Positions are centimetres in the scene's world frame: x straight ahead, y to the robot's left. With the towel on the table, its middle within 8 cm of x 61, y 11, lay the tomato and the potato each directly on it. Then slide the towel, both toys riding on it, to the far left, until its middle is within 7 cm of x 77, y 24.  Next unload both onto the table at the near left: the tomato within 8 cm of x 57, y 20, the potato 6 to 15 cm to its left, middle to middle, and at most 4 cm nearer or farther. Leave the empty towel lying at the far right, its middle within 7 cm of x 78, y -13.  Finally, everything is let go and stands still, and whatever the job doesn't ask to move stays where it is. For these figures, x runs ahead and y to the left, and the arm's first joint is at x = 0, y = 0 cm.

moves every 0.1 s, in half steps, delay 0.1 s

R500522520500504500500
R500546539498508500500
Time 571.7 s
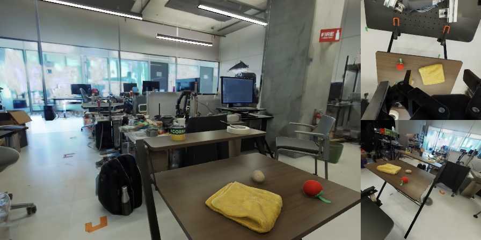C509 R615470312491599509419498442090e679407201

R499566557498512500500
R501556549498512498500
R504560556497512497500
R503562562498514498500
R503568570498516498500
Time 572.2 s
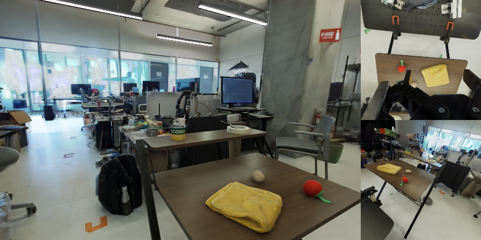C509 R614479319491599507416497446090e675402207

R506554555500512498500
R506558557499512496500
R505560561501514496500
R505566571501516496500
R506550557501512496500
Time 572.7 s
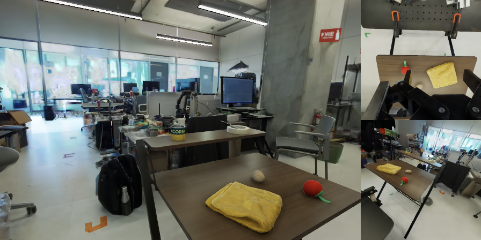C509 R613490328492600506412496452090e669395218

R507554559499512496500
R506556567499514496500
R506562575501516496500
R504548562501512496500
R504554564499512496500
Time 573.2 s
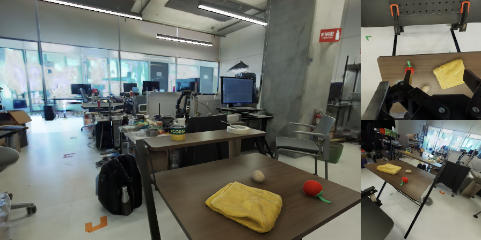C509 R613502336494600506409496459090e662391231

R503556568499514496500
R503564577499516496500
R504550562501512496500
R504554566499512496500
R503558570500512498500
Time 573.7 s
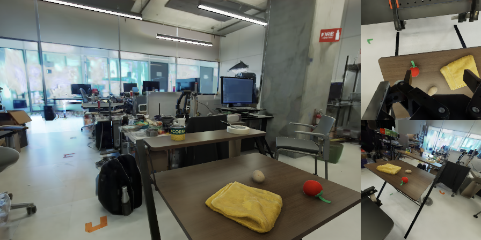C509 R613512345496600504406497465090e655390246

R501564576500514498500
R503550562500512498500
R500556564498514498500
R497558567498514498500
R498566575498516500500
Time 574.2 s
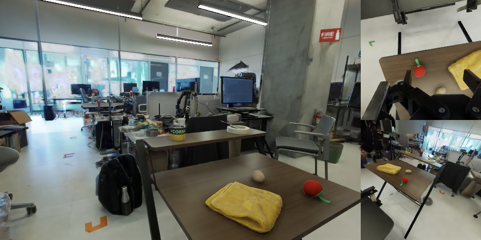C509 R614523355498600503404499471090e648391260

R499552561500512500500
R498556565500514500495
R497560567500516500495
R496566575500516500500
R497552561500514500500
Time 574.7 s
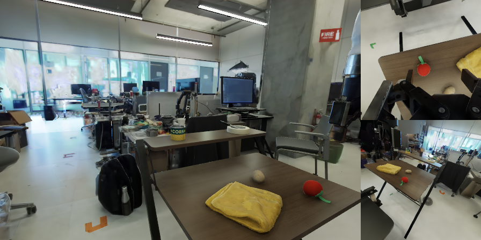C509 R613533364499600502403499477085e643396274

R498556565500514500500
R497560569500514500500
R496562571500516500500
R499552561500514500500
R498548557500512500500
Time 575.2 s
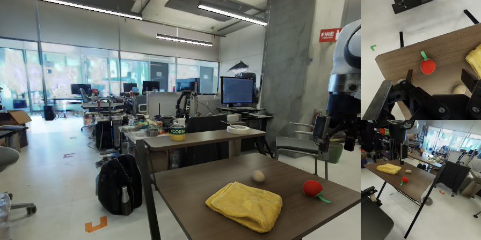C509 R613544373500600500401500484085e638403286

R496542552500512500500
R497534549502510500500
R499530543502510500500
R500524537502508502500
R499520533502508502500
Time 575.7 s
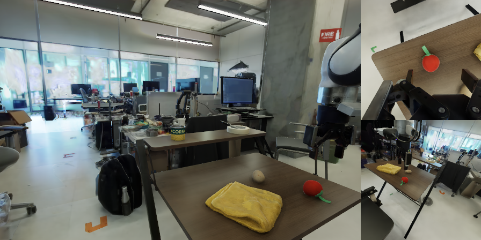C509 R613552379501600499401501488085e635409294

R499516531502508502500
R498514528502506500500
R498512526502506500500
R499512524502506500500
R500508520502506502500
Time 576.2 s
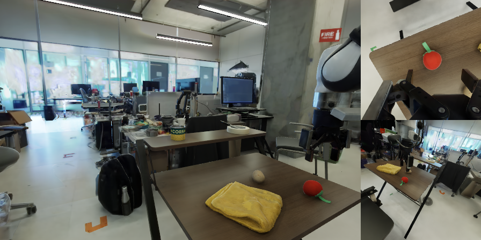C509 R613555383501600499400501490085e634412297

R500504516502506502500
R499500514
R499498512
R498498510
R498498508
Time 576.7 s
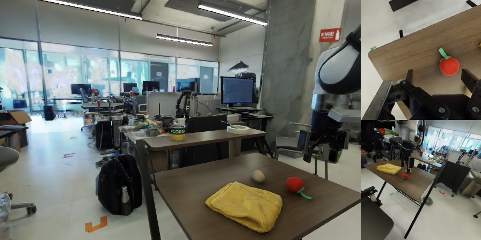C509 R613556384501600499400501491085e633413299

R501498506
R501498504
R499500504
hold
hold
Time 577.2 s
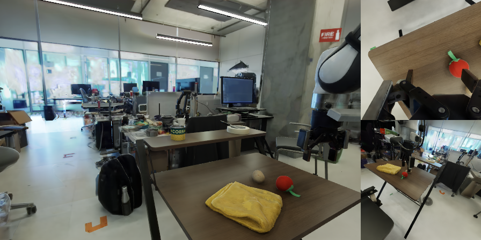C509 R613556385500600500400500493085e633414299

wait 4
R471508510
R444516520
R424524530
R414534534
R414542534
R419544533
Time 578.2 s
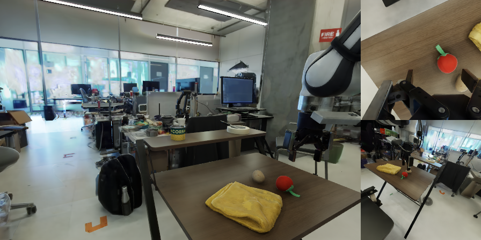C509 R602559389499600501400499493085e629418302

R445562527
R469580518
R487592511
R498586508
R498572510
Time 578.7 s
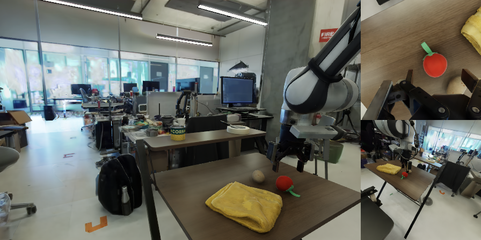C509 R593571392500600500400500493085e623429308

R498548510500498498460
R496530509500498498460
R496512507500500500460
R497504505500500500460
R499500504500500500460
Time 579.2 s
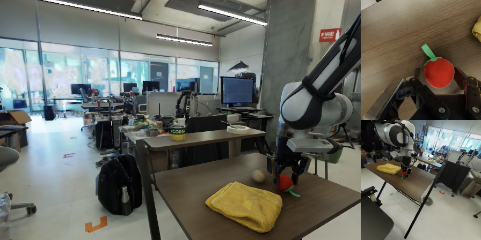C509 R593580393500600500400500493058e622436311

R500500502500500500460
R500498500500500500460
R500498500500500500460
R500454498500498500460
R500408498500498500460
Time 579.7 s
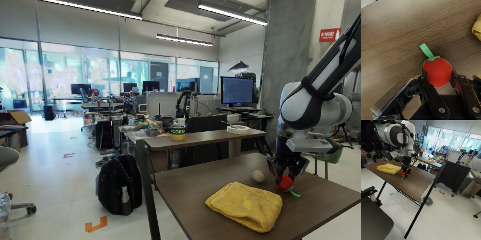C509 R593580393500600500400500493041e622435311

R483374484
R468352462
R451378436
R441414417495500495490
R439450408495500495490
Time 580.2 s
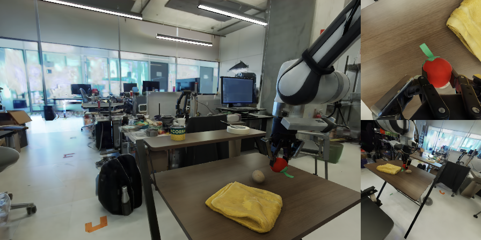C509 R585562394498600502400498493041e622427305

R465476427495498493490
R470484432497498493490
R469482438497498493490
R463478438499500494490
R471476446499498494490
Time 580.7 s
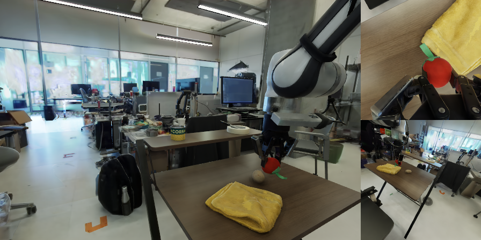C509 R572559383498600500400498493041e618422300

R474476449499498494490
R483478455499498494490
R488478461499498494490
R492480463499498494490
R495480466499498494490
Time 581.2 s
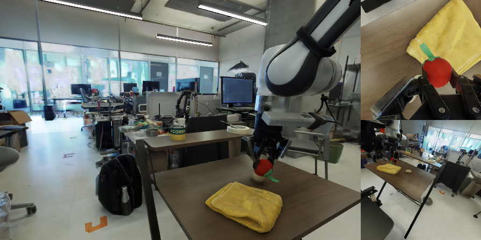C509 R563558377498600500400498493041e614421297

R501480467499498494490
R503480470499498494490
R505480470499498494490
R505480470499498494490
R505482470499498494490
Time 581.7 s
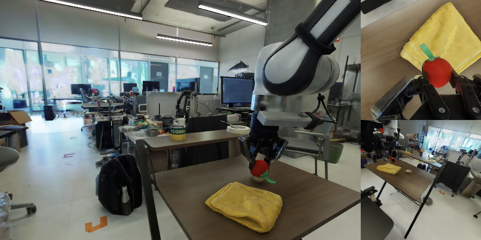C509 R559557374498600500400498494041e613421295

R510482474499498494490
R515482477499498494490
R519482480499498494490
R520482482499498494490
R520484482499498494490
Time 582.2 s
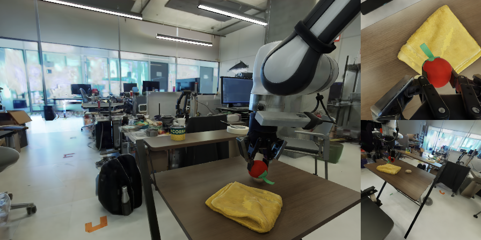C509 R558557373498600500400498494041e612421294

R520484482499498494490
R518484484499498494490
R513486489
R508492494
R504498499
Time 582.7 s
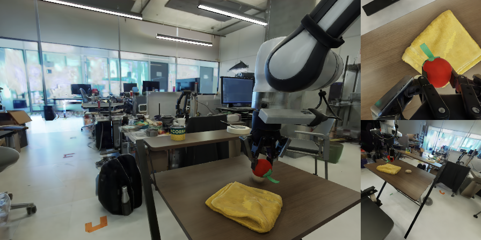C509 R560555371500600500400500493041e613418293

R503504503
R501506504
R499506506
R497504505
R497504505
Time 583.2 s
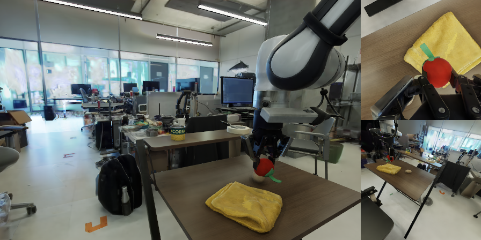C509 R561555370501600500400501493041e613418293

R497504505
R497504505
R497504505
R495504505
R494532509
R493560513
R492586517
R491600523
R489592522
R489576520
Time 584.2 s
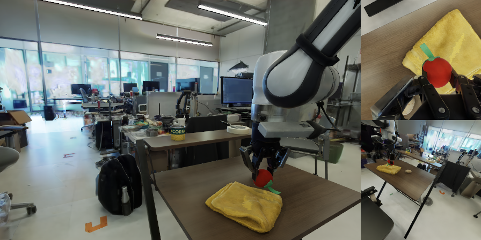C509 R561565370502600499400502492041e610424296

R490550518
R490532516501500506490
R491514512501502506532
R492506510501502506532
R492502508501500506532
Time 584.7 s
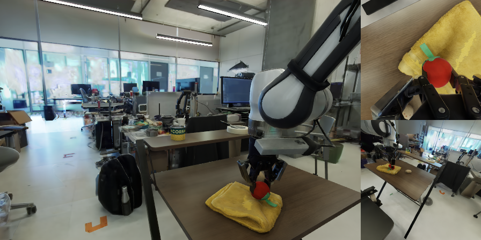C509 R561574372503600499400503492045e608430299

R492500506501500506524
R492460506501500506514
R494420507501500506505
R508398528499508506500
R526386547497516503500
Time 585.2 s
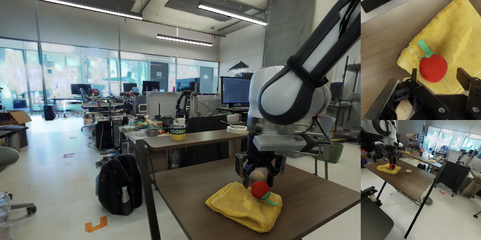C509 R559570374502600501400502493072e609429299

R543410563497522503500
R550442571495526503500
R547474566495526503500
R542492567495528503500
R534500569495526503500
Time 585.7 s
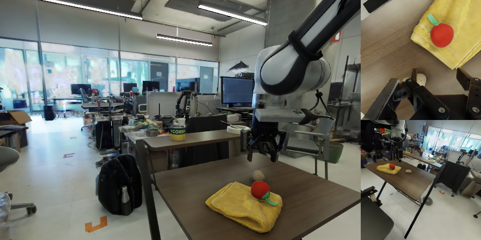C509 R568556387501600502400501505072e614425300

R527504570495524503500
R515504553495518503500
R510504545497516503500
R508504539498516502500
R507502534498514502500
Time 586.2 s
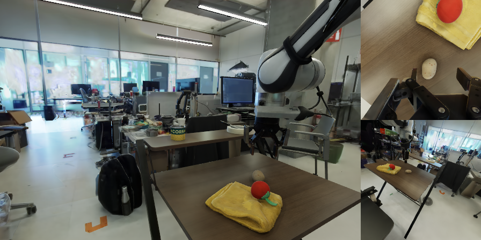C509 R574556399501600501401501517072e616430304

R508502530495512503500
R506502526495510503500
R505502524495510503500
R503502521497510503500
R502502519497510503500
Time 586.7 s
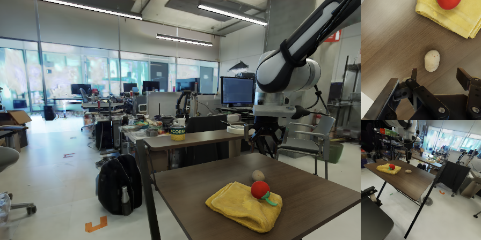C509 R576556404502600501403501523072e616433307

R502502517497508503500
R501502513495508503500
R500502508495506503500
R499502504495504503500
hold
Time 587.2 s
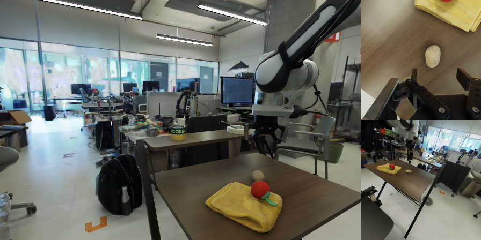C509 R577556407502600501403501526072e616435308

R496500499
R497500497
R497500497
hold
hold
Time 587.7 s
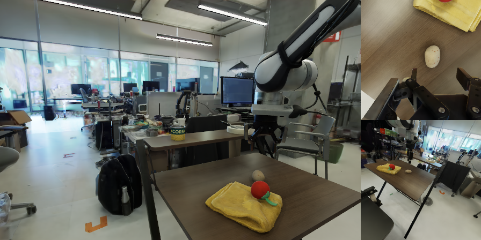C509 R577556407501600500404501527072e616435308

hold
hold
hold
hold
R498530502
R497560505
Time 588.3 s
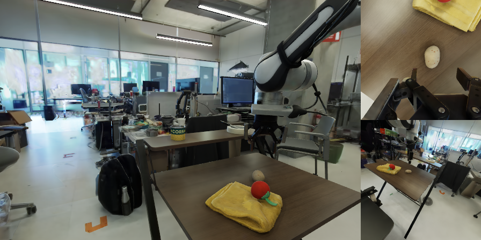C509 R577556407501600499404501528072e616436309

R496580509502498500500
R495596515
R492602519505498503500
R491598523505498503500
R489582520505498503500
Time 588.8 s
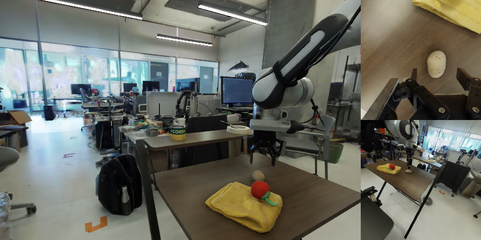C509 R578570407502600498404502528072e615444311

R490566518505498503500
R488544516505498505460
R487528513505498505460
R489514514505500505460
R489506512505498505460
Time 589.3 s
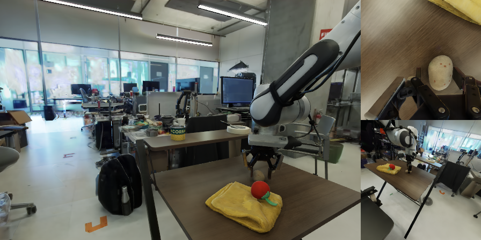C509 R578582408502600499404502528054e614453314

R490502510503498505460
R490502508503498505461
R492502506503498503469
R493502505503498503469
R495454503503500503469
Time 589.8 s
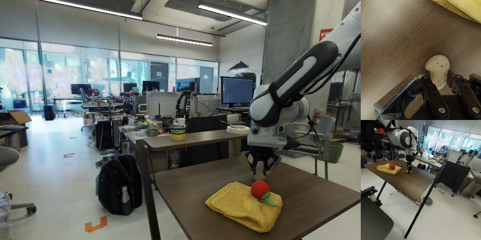C509 R577582409501600500404501527031e614454314

R498408502
R485370484500498502490
R478344462498496500490
R464372431495492497490
R455410406495488495490
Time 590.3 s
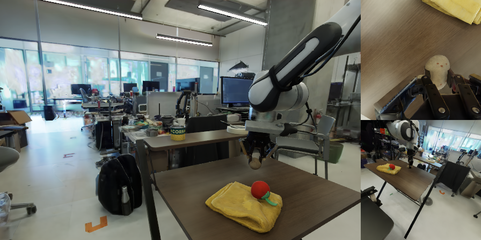C509 R572567412498600503404497527031e614447312

R450448394495486495490
R471476411495488493490
R475484419498488491490
R474484424499488494490
R463482420501488494490
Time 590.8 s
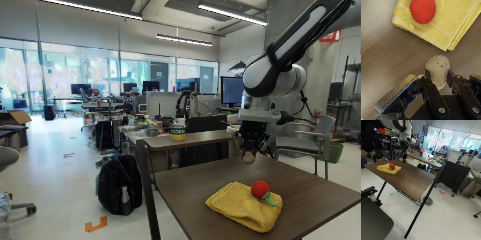C509 R561560399498600500402498519031e611437306

R474480435501492494490
R470478432503492495490
R466476431503492495490
R463476426503492495490
R471478436503494495490
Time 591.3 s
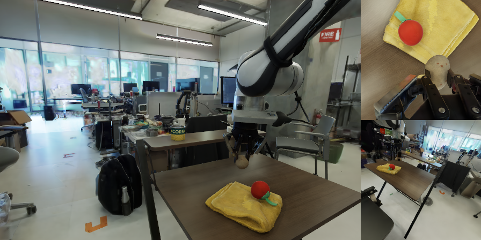C509 R550559388497600499401498510031e608434301

R476478441503496495490
R485480449503496495490
R490482455503498495490
R493482459503498495490
R496482464503500495490
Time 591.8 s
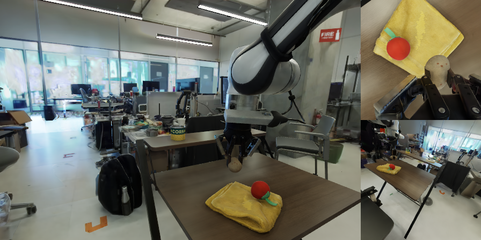C509 R542558380498600499400498505031e605432298

R501482467503500495490
R505482470503500495490
R504484472503502495490
R504484472503502495490
R504484472503502495490
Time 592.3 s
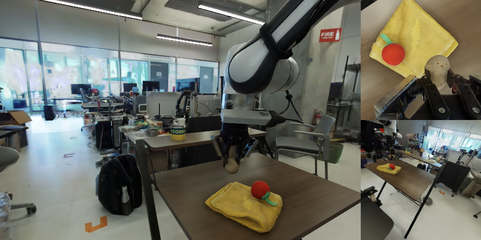C509 R539557377498600499400498502031e604431296

R507484477503502495490
R513484480503502495490
R516484485503504495490
R520486486503504495490
R520486486503504495490
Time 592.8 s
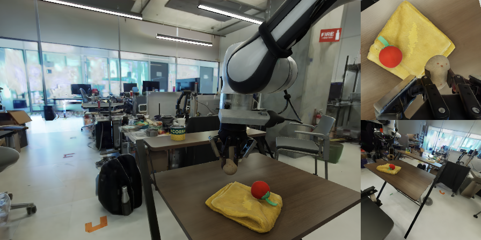C509 R537557375498600499400498501031e603431296

R520486486503504495490
R515486487503504495490
R511490488
R508494494
R504500499
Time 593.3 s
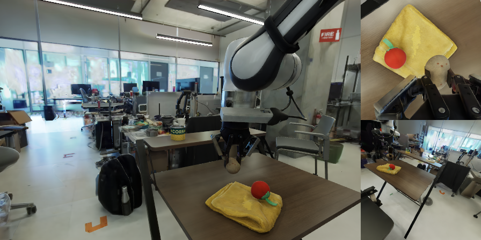C509 R539555373500600500400500503031e604428294

R505504505
R503504507
R501504506
R497504505
R495504503
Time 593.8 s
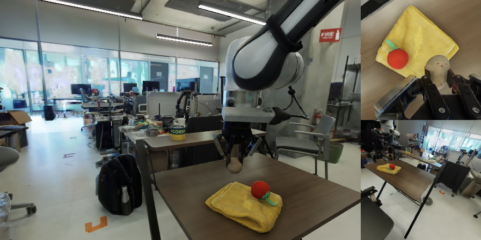C509 R540555373500600501400500504031e604427294

R495504503
R495504503
R497504505
R497504505
R497504505
R497504505
R495504503
R497502503
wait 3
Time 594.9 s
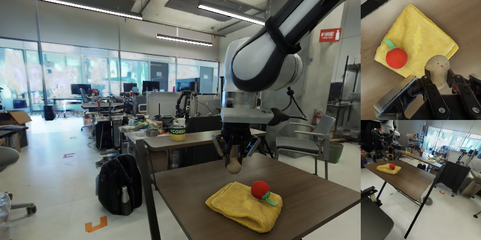C509 R540555374501600501400500503031e604429294

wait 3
R498530500
R498560500
R496562499
R493578503
R489586504
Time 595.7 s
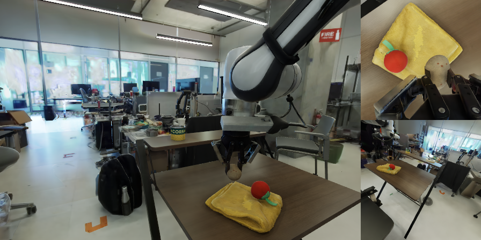C509 R540562373501600501400501503031e602431295

R487568503
R487558503
R487548503
R487534501
R487526501
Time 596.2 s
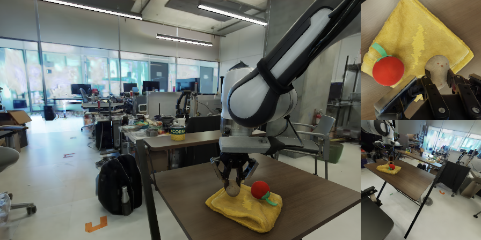C509 R540574374502600501400502503031e600439298

R488516499499500506528
R488508499499502506528
R490502498497502505528
R491500496497502505520
R493460494497502505511
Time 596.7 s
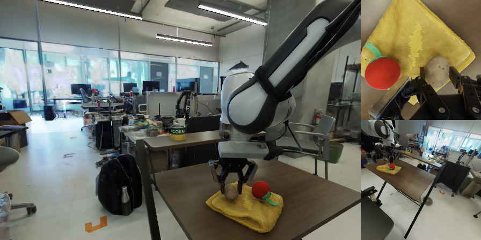C509 R540577374502600502400502502053e599441298

R494422492
R507394469495496503508
R523378442493492503507
R543400409492486500518
R555426389492484498512
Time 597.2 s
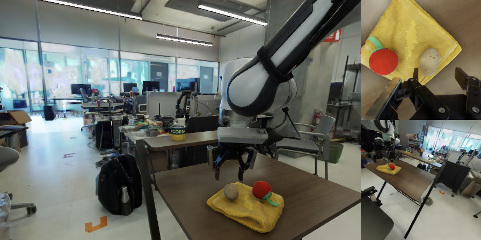C509 R538565375499600503400499501068e601435296

R560452386494484499510
R551470411496486499500
R546476424498488500512
R539478435498488500512
R535478442500488500510
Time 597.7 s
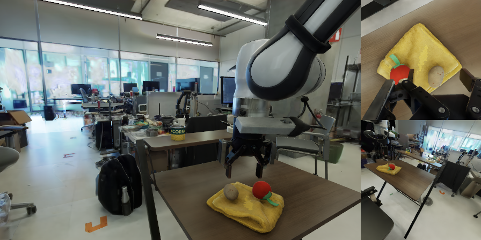C509 R544559362500600500400500495086e606422290

R530478447500488500500
R527478453500490500500
R524478458500492500500
R523480462502492500500
R522480464502492500500
